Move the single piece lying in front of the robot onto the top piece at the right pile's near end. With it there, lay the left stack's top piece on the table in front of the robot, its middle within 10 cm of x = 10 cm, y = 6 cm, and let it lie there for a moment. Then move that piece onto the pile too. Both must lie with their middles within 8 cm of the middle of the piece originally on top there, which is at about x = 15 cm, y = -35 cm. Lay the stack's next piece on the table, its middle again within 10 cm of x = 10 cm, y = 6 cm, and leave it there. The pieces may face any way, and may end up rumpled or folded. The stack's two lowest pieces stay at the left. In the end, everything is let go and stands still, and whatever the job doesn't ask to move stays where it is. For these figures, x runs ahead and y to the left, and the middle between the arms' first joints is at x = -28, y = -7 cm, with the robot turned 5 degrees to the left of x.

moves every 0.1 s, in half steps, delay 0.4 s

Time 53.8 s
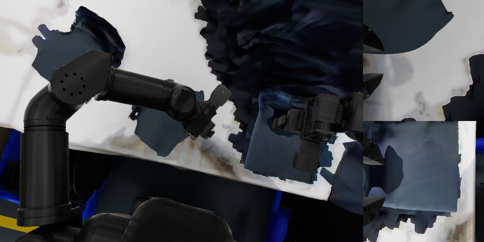C576 R585711298503599510402500522049e626648227 L522744304506600507577500436035e447639301

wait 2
L496474501500506502500
L493450503501514504500
L480416512501524504500
L464396515501530506500
L436400528501532506500e453442491
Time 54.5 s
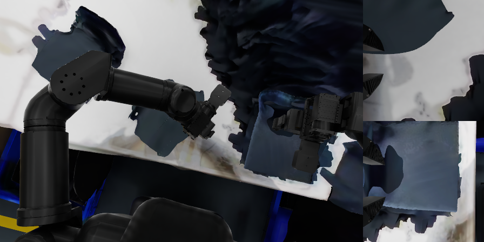C576 R585711298503599510402500522049e626648227 L521743303505600506576500435035e447638301

L414414531501534506500e439454489
L395444536499534506500
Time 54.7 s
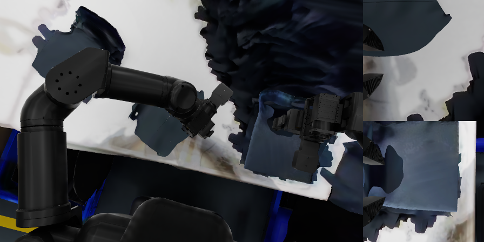C576 R585711298503599510402500522049e626648227 L519736304503600505570501429035e446633300

L389464537499536506500
L381482537500534508500
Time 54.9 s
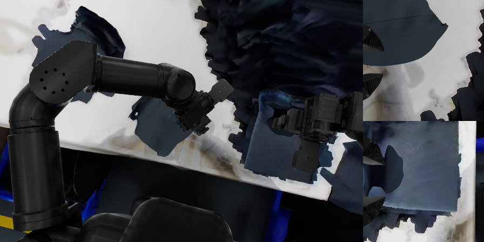C576 R585711298503599510402500522049e626648227 L513725306501600505560503420035e441627299

L384492532499534506500
Re502488498 L386496530497534507500e414526478
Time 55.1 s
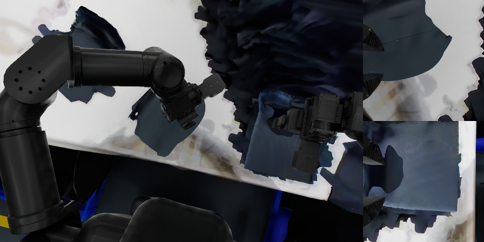C576 R585711298503599510402500522049e626648227 L501719310500600505549505413035e434624298

Re502488498 L385496528497534507500e410504464
R480500502500506500500 L376492532500538508500e400466444
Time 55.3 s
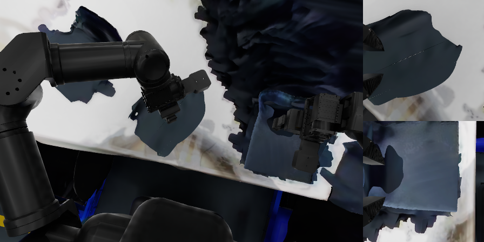C576 R585711298503599510402500522049e626648227 L488717315497600506537507407035e426626297

R458504502500510500500 L358490535500544508500e390444423
R422508505500512502500 L342490536498550511500e384440406
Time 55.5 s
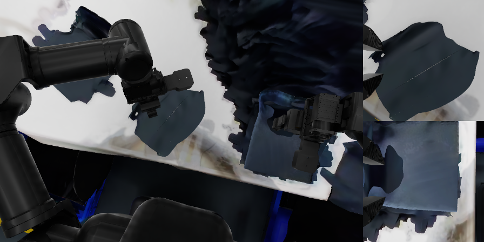C576 R585711298502600510402500521049e626647227 L476717318495600505526506404035e418628295

R400512507500516502500 L327490531497554515500e384452396
R387514503498516500500 L319492524495554517500e388472391
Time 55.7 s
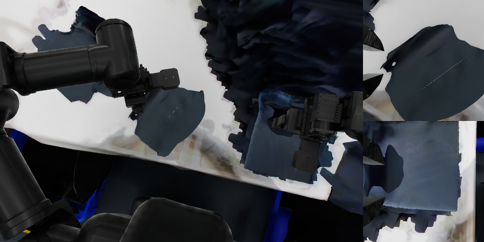C576 R584711299503599510403501524049e625647228 L467717322494600506517507402035e411627291

R383514504498516500500 L319496520493552518500e398496391
R383520506500516500500 L329502522493546516500e414518402
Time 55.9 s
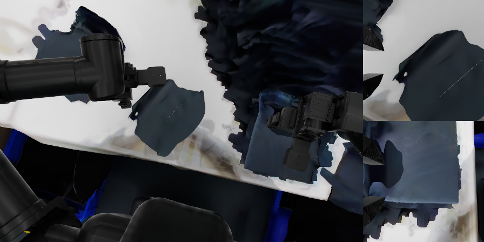C576 R577711300503599510405500530049e624648230 L457717327494599509506509401035e403623285

R385526506500518500500 L349506529496536511500
R391542504498518502500 L370518533500532508500
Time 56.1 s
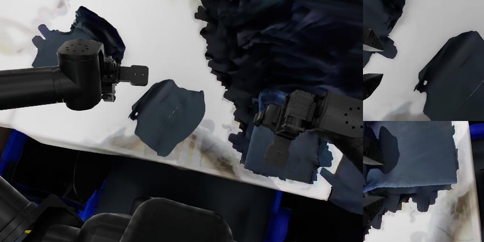C576 R566712301504599510407500537049e622650235 L443715331491599510488509401035e393620277

R395556506500518500500 L376530534499532506500
R409574503500518498500e435526555 L388558530497532507500
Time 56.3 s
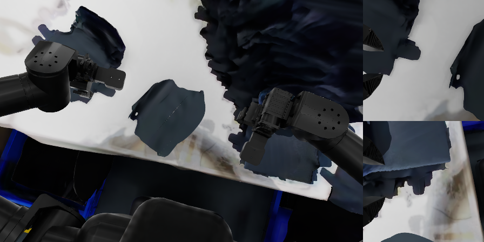C576 R554714302505599510410500543049e617653242 L425716333487599510469505405035e385622267

R417586502498518500500e436526547 L396576530500532508500
R448580504500516498500 L421582515498522509500
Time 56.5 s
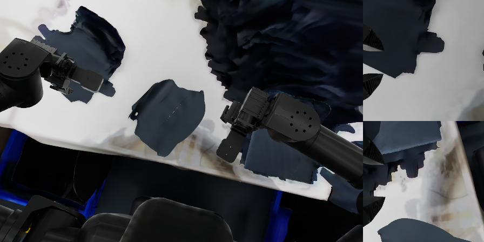C576 R542717303504599509413499550049e611657249 L412717337485598512456504410035e380625262

R462574501500512498500 L444578507497512507500
R478556500500506498500 L468558504496506503500
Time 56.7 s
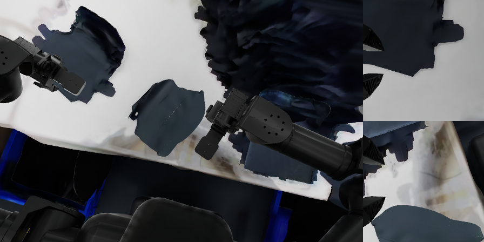C576 R532724303505600509417499556049e604660254 L400722341485598514445504417035e379627261

R486540501 L478542500
R497520505e494490509 L490518502
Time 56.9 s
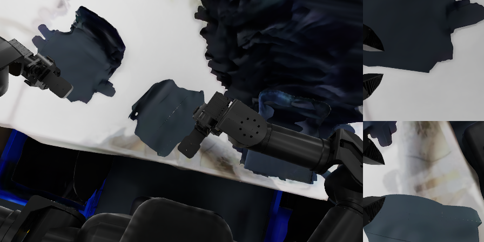C576 R525732304505600508421499562049e598664258 L391731343484597515438502422035e380628263

R500508502e500486508 L498506498
R505500505
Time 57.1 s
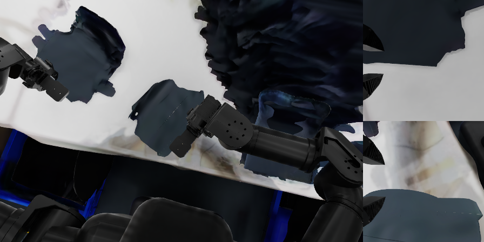C576 R522738304506600507423500564049e595667259 L388737344483597515436501424035e382629267

R503502504
R503502504
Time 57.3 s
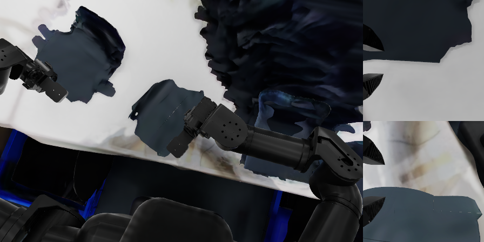C576 R521741304505600507423500564049e594667260 L386740344483597514436500423035e383630268

R503500504
hold
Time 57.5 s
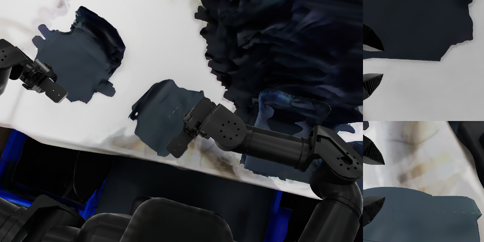C576 R521740304506600507423500564049e594667260 L386740344483597514436500423035e383630268

hold
hold
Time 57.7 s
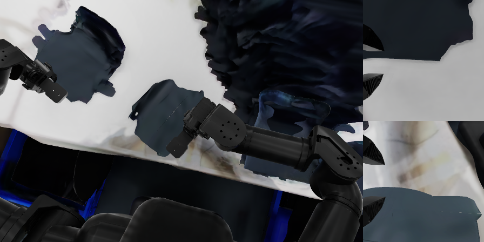C576 R521741304506600507423500564049e594666260 L386740344483597514436500423035e383630268

hold
R504514497 L505512503500502500500
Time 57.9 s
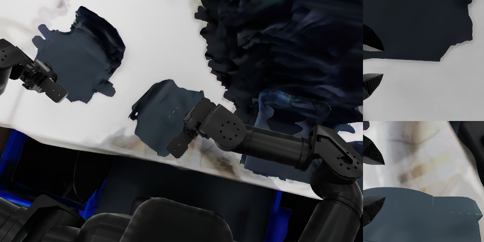C576 R522740304506600508423500564049e594666260 L387740344483598514436500423035e383630268

R507526495 L507524507500504500500
R509532492 L505528503
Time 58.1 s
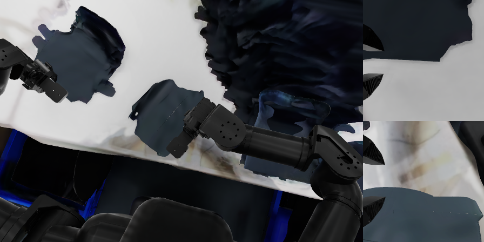C576 R522740304506599508423500564049e594666260 L387740344483598514436500423035e383630269

R507530495 L500526502
R505522495 L498516500
R503514495 L498510498
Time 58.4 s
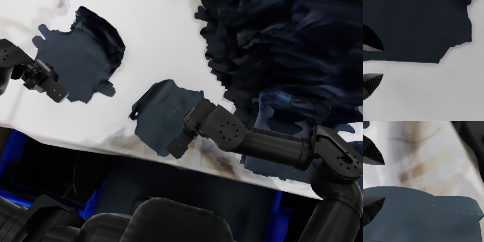C576 R522742304506599509423499564049e594667260 L388742345484597515434501425035e384630270

R502506498500498500460 L498504498500500502464
R502500498500498500460 L498498500500500502464
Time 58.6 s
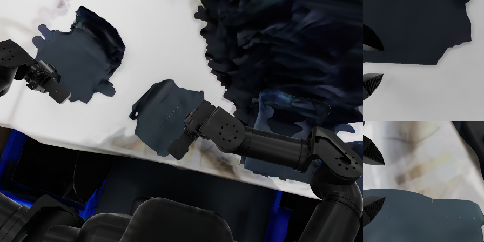C576 R522745304506599509423499564049e594668259 L388745345484598515434500425035e385631272

R502500498500500500460e501488506 L495498495498500502473
R504500499500500500479e501486506 L497500496500500500491
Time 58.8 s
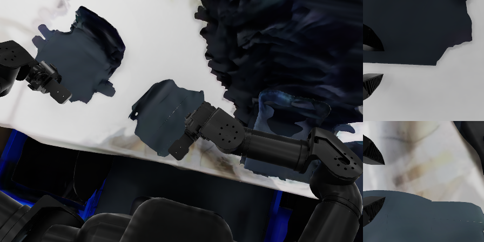C576 R523746304506599508423500564049e594668259 L388745345484598515434500425035e386631272

R506500499500500498492 L497500496500500500492
R504500497498500498492 L497502496500500500492
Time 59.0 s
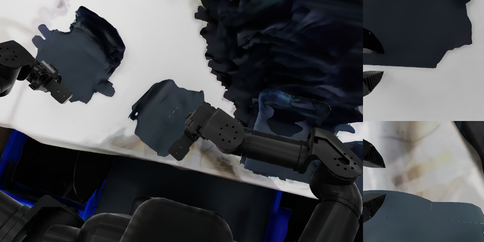C576 R522746304506599509422499563021e594668259 L388745346483597515434500425009e386631272

R502500498498500500492 L497502496
L497502496
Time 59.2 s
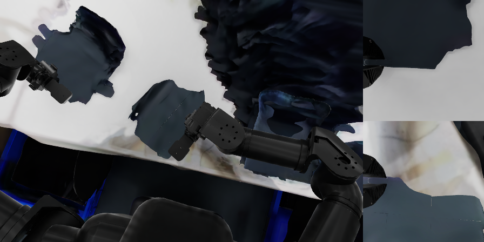C576 R522746304506599509422499563009e594667260 L388745346483597515434500425009e386631272

hold
hold
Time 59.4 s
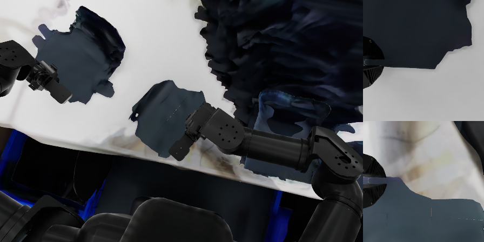C576 R523746303506599508423499563009e594666260 L388745346483597515434500425009e386631272

hold
R502476502
